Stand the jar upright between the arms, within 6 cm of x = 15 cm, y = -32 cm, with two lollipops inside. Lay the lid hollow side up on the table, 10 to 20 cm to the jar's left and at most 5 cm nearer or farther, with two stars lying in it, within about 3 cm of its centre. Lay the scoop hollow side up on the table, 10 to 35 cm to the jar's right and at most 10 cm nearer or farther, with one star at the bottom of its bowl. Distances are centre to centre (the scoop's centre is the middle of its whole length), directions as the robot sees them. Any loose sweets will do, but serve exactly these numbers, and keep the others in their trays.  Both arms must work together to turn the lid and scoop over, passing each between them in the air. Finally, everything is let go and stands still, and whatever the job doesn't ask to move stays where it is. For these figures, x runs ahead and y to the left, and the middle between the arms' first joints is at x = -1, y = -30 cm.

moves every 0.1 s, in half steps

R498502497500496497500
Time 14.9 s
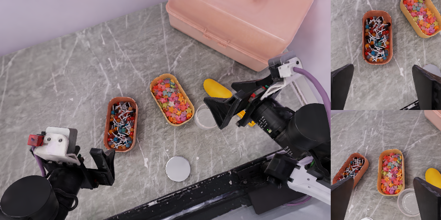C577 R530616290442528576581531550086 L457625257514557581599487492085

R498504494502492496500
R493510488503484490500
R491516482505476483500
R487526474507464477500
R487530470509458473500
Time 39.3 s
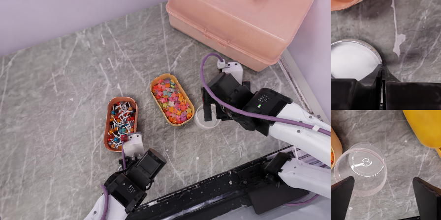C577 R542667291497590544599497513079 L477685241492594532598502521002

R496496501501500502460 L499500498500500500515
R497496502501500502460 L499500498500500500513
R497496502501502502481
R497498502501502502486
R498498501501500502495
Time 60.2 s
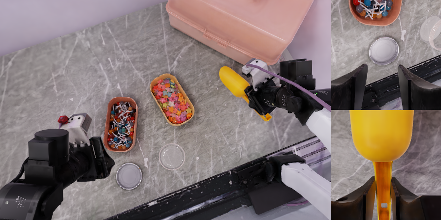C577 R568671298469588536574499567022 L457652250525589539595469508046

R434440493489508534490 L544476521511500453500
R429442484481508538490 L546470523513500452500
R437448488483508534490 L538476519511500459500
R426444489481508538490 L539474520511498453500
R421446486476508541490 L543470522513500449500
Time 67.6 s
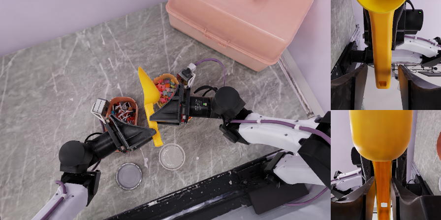C577 R488641279400502507502600498022 L491640269584501554500400502046

L500500497500500500460
L500500497500500500460
L500500497500500500467
L499500498500500500479
L499500498500500500479
L499500498500500500479
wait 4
R500502500500500500525
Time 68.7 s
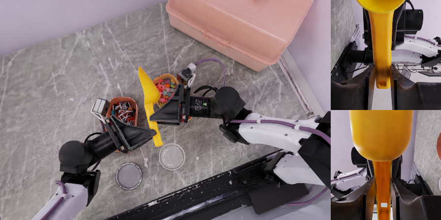C577 R488641279400502507501600498022 L491640269584501554501400502022

R500502500500500500525
R500502500500500500523
hold
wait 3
R510500503
R519500505
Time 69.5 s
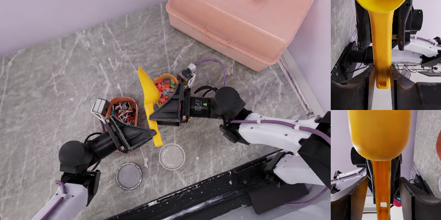C577 R488641278400502507502600498046 L491640269584501554501400502022

R540500512
R556494517504500499500
R573490525509502493500 L504502499501502504490
R581490523513500487500 L509504498503502508490
R580500518517498474500 L518508496506506518490
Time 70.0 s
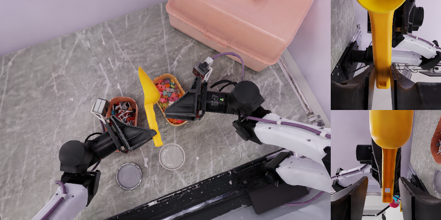C577 R500638283401502511503600504046 L491641269585502553502400501022

R579516517516498462500 L528510496508508527490
R574532513516498452500 L539512498511510537490
R572530517517500446500 L544514501514512545490
R572532517517500446500 L544524501514510550490
R577536514515500445500 L543534500513510553490
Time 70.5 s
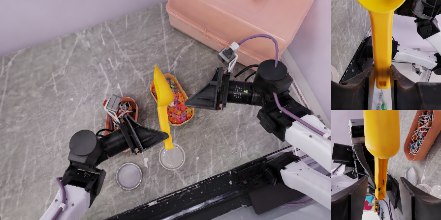C577 R512636288404520518523595520046 L498641268587513547519402492022

R580538511514500443500 L542542498510510555490
R580534508515502445500 L539542498510510555490
R581528510518502445500 L536538497512510557490
R584524510519504447500 L534538499513510556490
R587522513521504446500 L533538497513510556490
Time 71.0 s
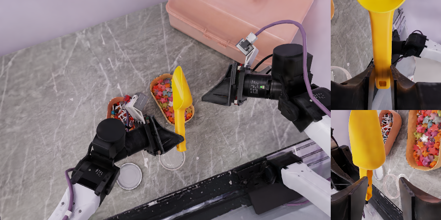C577 R527639294415545527552578534046 L509646266583537542548415479022

R588520515522506447500 L533542497512510557490
R588516515522506447500 L533548500510510558490
R589512517523506449500 L531552501510510561490
R589508519525506447500 L530550499511510560490
R589504519525506447500 L527548499511510560490
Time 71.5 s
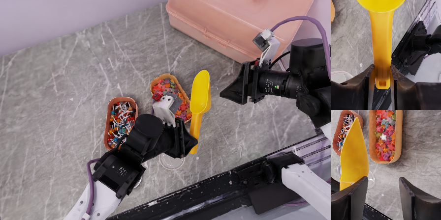C577 R541640298432562539573553544046 L518650265572556540569436466022

R587504521525506447500 L526546497511510560490
R588502522526508449500 L526546500511510560490
R590500524526508449500 L523554500511508560490
R591498525526508449500 L523562500513510559490
R585494525524508453500 L520580500513510559490
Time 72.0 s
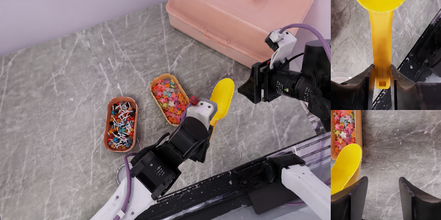C577 R555641302452570553585521548046 L527656263557572540580462454022

R580492524522508457500 L520590500514510560490
R563492519517506466500 L517594502513508556490
R548494513512506476500 L512588503512506551490
R532494508508504484500 L503562508510504538490
R522496506503504490500 L495550509506500531490
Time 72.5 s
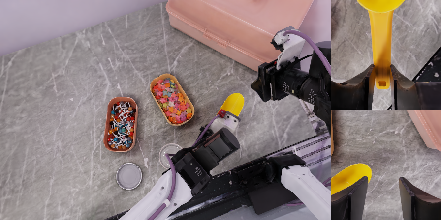C577 R563640305465570562588502548046 L533673261538583540583488446022

R515498503501504494500 L493540511504500525490
R512498503 L495538507503500523490
R511498501 L494536505502500519490
R510498503 L493534501499500518490
R508498501 L492528499498500514490
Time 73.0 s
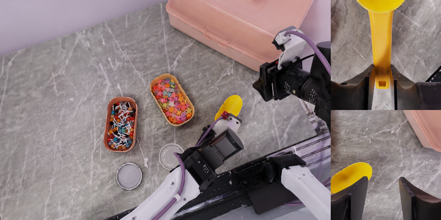C577 R564640305467571562588500547046 L533677262532585541584495446022

R504498499 L491528502498500514490
L490528500497498512490
L491526502497498512490
L492524499497498512490
L493524501497500512490
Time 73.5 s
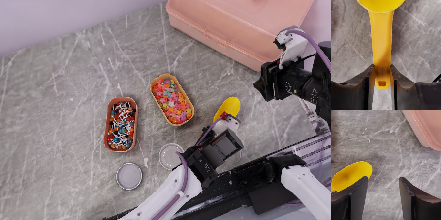C577 R565640305467571563589500546046 L532681262529587540584497446022

L493518501497500510490
L494514499499500508490
L493512501499498508490
L494512499499498508490
L494510499499498508490
L493510501499498508490
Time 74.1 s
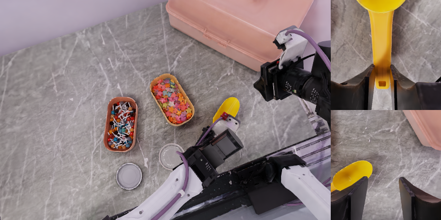C577 R565640305467571562589500546046 L532682262528587540584498446022

L494510499498500507490
L494508499
L497504500
hold
hold
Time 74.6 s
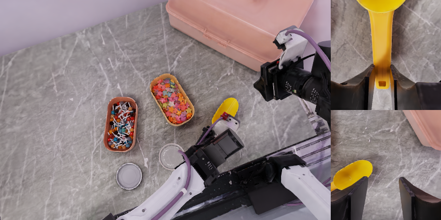C577 R565640305467571562589500546046 L531683262526588540584500446022

hold
hold
L499502498500500500514
L499502498500500500513
L499500498500500500512
hold
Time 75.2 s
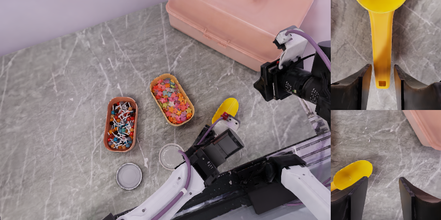C577 R565640305467571562589500546046 L531683262526588540584500446034

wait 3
L500494500
L501484502503500498500
R491502505497496500479 L498464504505500493500
R483504508497492500479 L497444510508502491500
R461506515492482499484 L479424519508508491500
R444508519490474500500 L463406527510514490500
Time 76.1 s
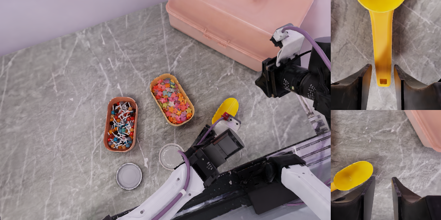C577 R563641307466573559587501548025 L531680262527588540582501443034

R448504515493474501500 L464414523507514489500
R444508516490470500500 L443430532502516493500
R438506515490468500500 L428454528497522500500
R431506519488464501500 L422470523495526504500
R425512515486460501500 L412476523494530505500
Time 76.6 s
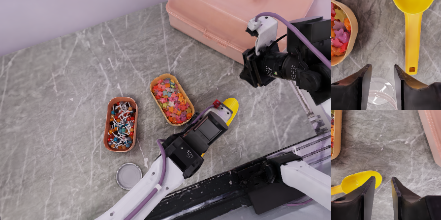C577 R554642312459577549580504560025 L522672270530586540578502438034

R429514510486460501500 L413474522495532504500
R428510508486460501500 L416474522497534502500
R427512507484458502500 L413476522497536502500
R428512505483458501500 L413480522495538504500
R430514504481458502500 L414480519495538504500
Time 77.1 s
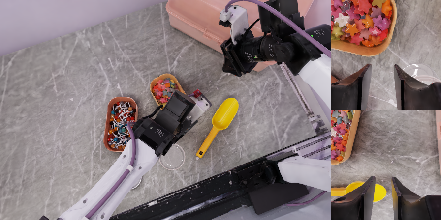C577 R540645319450581532565510575025 L503671278530590532566505425034

R429516500480458500500 L415478521495538504500
R429516497480458500500 L420476524496538501500
R429514494478458502500 L425472528497538500500
R428514493478458502500 L427476534499536498500
R431514490478458502500 L426486532497536500500
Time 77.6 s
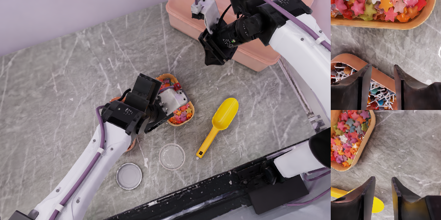C577 R527647325446583514548517586025 L486668285530592526552507415034

R436516486478460502500 L431498526493532501500
R453512479480468500500 L450504514492526499500
R462510474480470500500 L461506508492522496500
R468508472481474502500 L471504505493520495500
R467506475481474502500 L473502508494516492500
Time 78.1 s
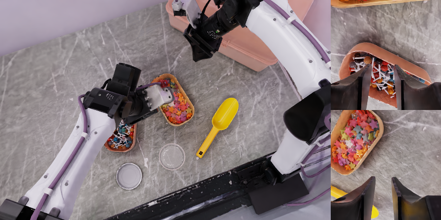C577 R519648328445584501535522591025 L475670289529594520540507409034

R469510473483476501500 L473500511494512492500
R473510473483480501500 L478502507494510492500
R478508469484482502500 L485500504495508491500
R481504469484484502500 L490500503495506491500
R482502471486484501500 L491500502495504491500
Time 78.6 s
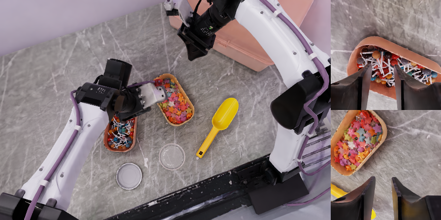C577 R515649329446584494529525592025 L470670291529594518536507407034

R479504473486484501500 L488502504495502491500
R479506470486484501500 L488504504495502491500
R483508468486486501500 L492502503497502490500
R489506466486488501500 L498498501496502488500
R490502467488490501500 L503496500496500488500
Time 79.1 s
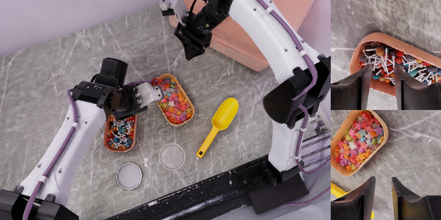C577 R514650329447584491525527593025 L468671292528594518535507406034

R491500469490492503500 L504496499496500488500
R489502470490492503500 L503496498496500488500
R491502472490492503500 L503496498496500488500
R492502473490494503500 L503496498497500490500
R495504481493496501500 L504498499498500494500
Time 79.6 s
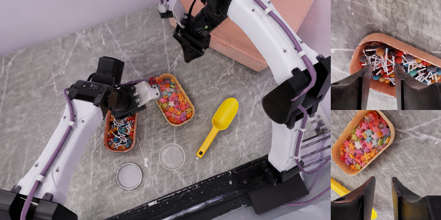C577 R512650327446583487522530593025 L468671292532593517535505407034

R499504488 L506500498
R502506496 L506500498
R503506498
R504506499
R503504500
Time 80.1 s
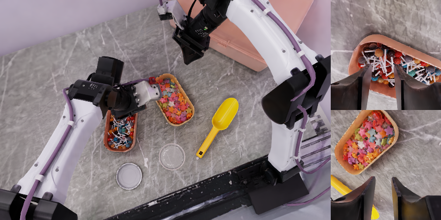C577 R512650326446583485522531592025 L468671292533593516535504406034

hold
hold
hold
L500500500500500500478
L500500500500500500478
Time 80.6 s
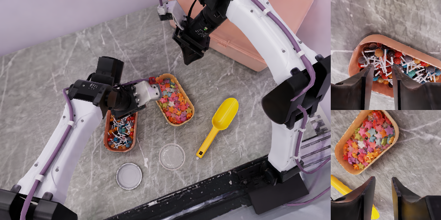C577 R512650325446583485522531592025 L468671292533593516535504406020

L500500500500500500485
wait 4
L497506500498498501500
L497510500
L496518498495498504500
L496522498495498504500
L496526498494498505500
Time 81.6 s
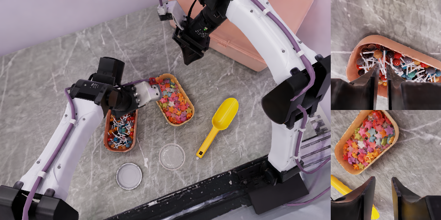C577 R512650325446583485522531592025 L468673291533593514535502406012

L493522498495498504500
L493520498495498504500
L493520498495498504500
L496516498
L496512498
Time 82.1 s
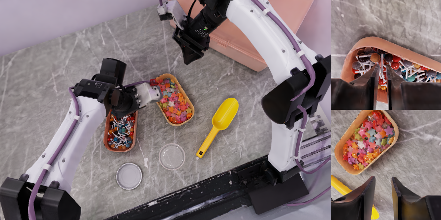C577 R512650326446583485522531592025 L468676291532594511535499406012

L496506501
L496502501
L496502501
L496502501
L496502501
hold
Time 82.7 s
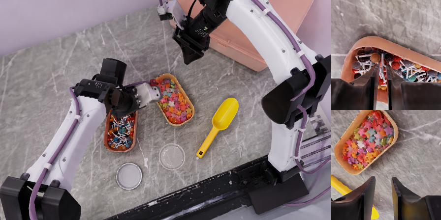C577 R512650326446583485522531593025 L468677291532594511535500406012

hold
hold
hold
L500502500500500500495
L500502500500500500495
L500502500500500500494
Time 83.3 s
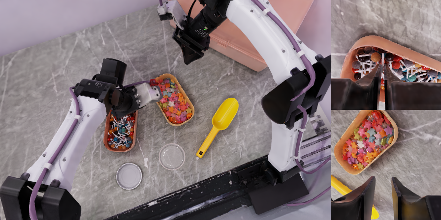C577 R512650326446583485522531593025 L468677291531594511536500407005

L500500500500500500495
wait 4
L501492502503500500504
L501484502504500499500
L501476504507500499500
L499468506509500498500
L501468504509500498500
L501468504509500498500
L502468506509500498500
L501468504509500498500
L501468504509500498500
L501468504509500498500
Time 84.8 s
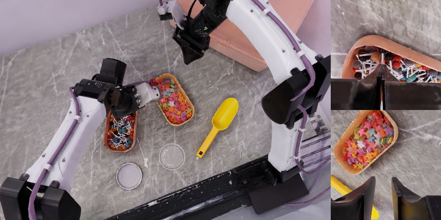C577 R512650326446583485522531593025 L468676291531594512536501407002

L501472504509500498500
L500484503
hold
L502510499
L500512497
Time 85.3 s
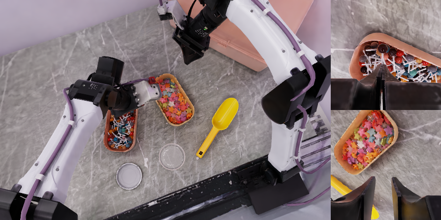C577 R512650326446583485522531593025 L468671292532593517536505407002

L500512497
L499512496
L499512496
L499512496
L499510496
L500508497
L500508497
L502506499
L502508499
L502506499
L500506500
L500506500
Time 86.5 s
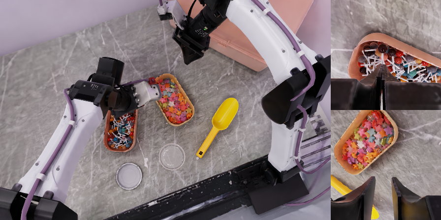C577 R512650326446583485522531593025 L468672292532593516536504407002

L500506500
hold
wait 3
L502490499
L504484499502500499500
L514468489506500498500
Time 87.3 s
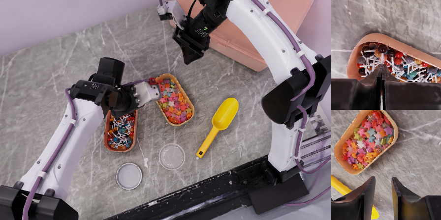C577 R512650326446583485522531593025 L468673292532594516536503407002

L524450479508500497500
L542436462509500493500
L557420450514502492500
L555420454514502492500
L561430452514500489500
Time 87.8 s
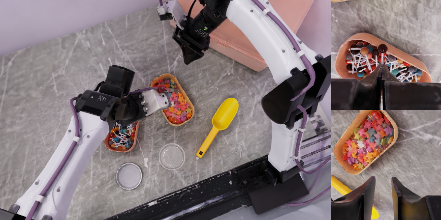C577 R512650326446583485522531593025 L474668285533593516535504406002

L557448450511498489500
L554464445508496491500
L559464446510496490500
L566462448513498487500
L563464451514496489500
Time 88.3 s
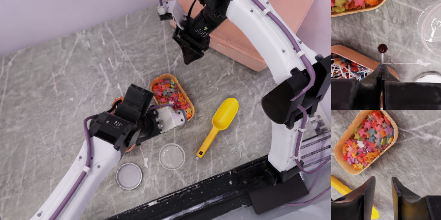C577 R512650326446583485522531593025 L487665272538591516534503406002

L561468452514494489500
L561470455515494490500
L556474458515494490500
L540472476514494492500
L532472485514492492500
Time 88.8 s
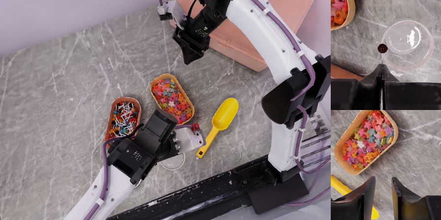C577 R512650326446583485522531593025 L498665260541590517533504406002

L527474492514492492500
L524478489513492495500
L524476489513496495500
L524474492512496493500
L516472498512496493500
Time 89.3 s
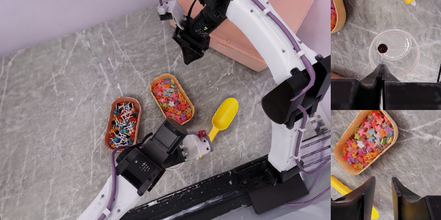C577 R512650326446583485522531593025 L502666257541589519534504406002

L513474500512496493500
L513474500513496495500
L514476499513498495500
L514476499512498496500
L510474503511498494500
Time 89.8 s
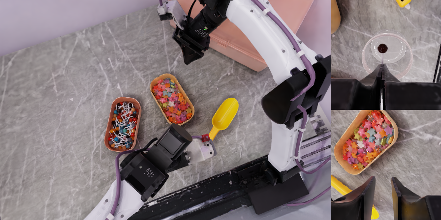C577 R512650326446583485522531593025 L504666254541589520535505406002

L505472506511496494500
L502472509511496494500
L502472509512498496500
L502472509512498496500
L502472509512498496500
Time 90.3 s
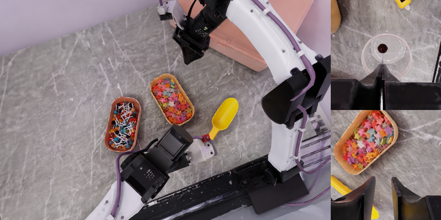C577 R512650326446583485522531593025 L505666255542588521536505407002

L503474508511498494500
L502484506508500497500
L502496503
L501504502
L500506500
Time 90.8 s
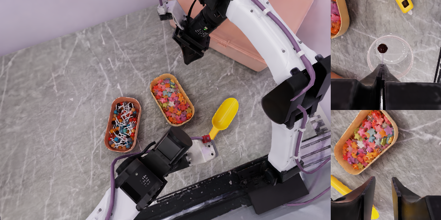C577 R512650326446583485522531593025 L505662256544586526536509407002

L500506500
L500506500
L500506500
L500506500
L500506500
L500506500
L500506500
L499514498497500502500
L500524497494500505500
L498540494489500509500
L497556492487500513500
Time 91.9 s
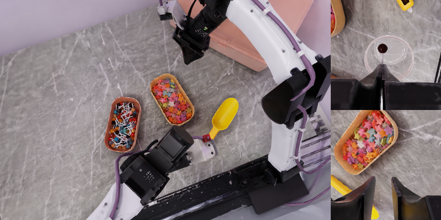C577 R512650326446583485522531593025 L505667255541589522536507407002

L498544494490500510500
L497540492492500509500
L497532492493500508500
L495534494492500506500
L494536492491500507500
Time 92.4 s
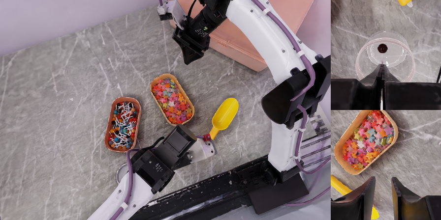C577 R512650326446583485522531593025 L505674254536592517535503407002

L492530493492500506500
L495524494494500505500
L495520494494500505500
L495522494494500505500
L495522494494500505500
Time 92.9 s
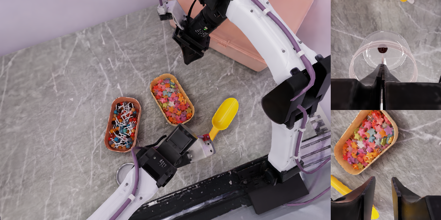C577 R512650326446583485522531593025 L504679254532594513535501406002

L496518495495500504500
L496510495
L498506497
L498502497
L498502497
L498502497
L498504497
L498504497
L498502497
L498502497
L498502497
L498502497
L498502497
hold
L499500498498500501514
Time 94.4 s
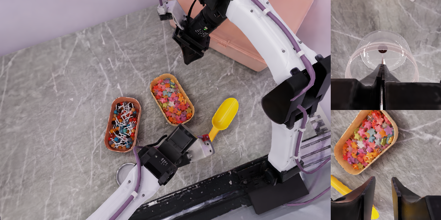C577 R512650326446583485522531593025 L503680253531594512535500406002

L499500498498500501511
L500500500500500500509
hold
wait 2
L500490500
L501482502505500496500
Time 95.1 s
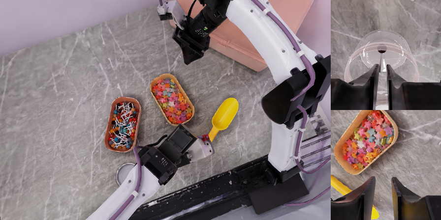C577 R512650326446583485522531593025 L503681253531594512535500406013

L504460505509498493500
L506440511513498487500
L496422524518494484500
L484408535519492482500
L464420551516486488500
